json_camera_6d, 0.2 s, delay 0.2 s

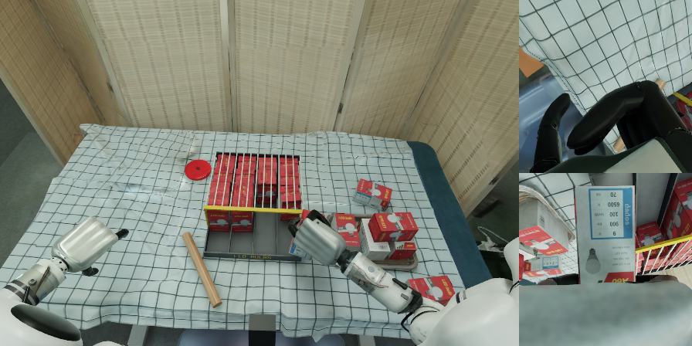R 131 127 753, 5 -11 99, -95 -32 1, 57, tips -13 88 127, -26 137 140, -30 84 91, -39 83 66, -55 82 58. L -353 185 707, 6 49 87, 51 -76 40, 84, tips 2 74 138, 15 148 148, 20 81 84, 34 84 73, 49 86 63. Camera 827, 2 -66 -75
{"right": {"position": [0.131, 0.127, 0.753], "rotation": [-0.314, 0.941, 0.126, -0.948, -0.318, 0.014], "gripper": 0.057, "thumb": [-0.013, 0.088, 0.127], "index": [-0.026, 0.137, 0.140], "middle": [-0.030, 0.084, 0.091], "ring": [-0.039, 0.083, 0.066], "little": [-0.055, 0.082, 0.058]}, "left": {"position": [-0.353, 0.185, 0.707], "rotation": [-0.859, -0.420, 0.292, 0.509, -0.763, 0.398], "gripper": 0.084, "thumb": [0.002, 0.074, 0.138], "index": [0.015, 0.148, 0.148], "middle": [0.020, 0.081, 0.084], "ring": [0.034, 0.084, 0.073], "little": [0.049, 0.086, 0.063]}}

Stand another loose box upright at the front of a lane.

{"right": {"position": [0.068, 0.145, 0.759], "rotation": [-0.150, 0.919, 0.364, -0.989, -0.143, -0.046], "gripper": 0.046, "thumb": [-0.013, 0.088, 0.127], "index": [-0.026, 0.137, 0.140], "middle": [-0.030, 0.084, 0.091], "ring": [-0.039, 0.083, 0.066], "little": [-0.055, 0.082, 0.058]}, "left": {"position": [-0.354, 0.185, 0.707], "rotation": [-0.859, -0.420, 0.293, 0.509, -0.763, 0.398], "gripper": 0.089, "thumb": [0.002, 0.074, 0.138], "index": [0.015, 0.148, 0.148], "middle": [0.020, 0.081, 0.084], "ring": [0.034, 0.084, 0.073], "little": [0.049, 0.086, 0.063]}}
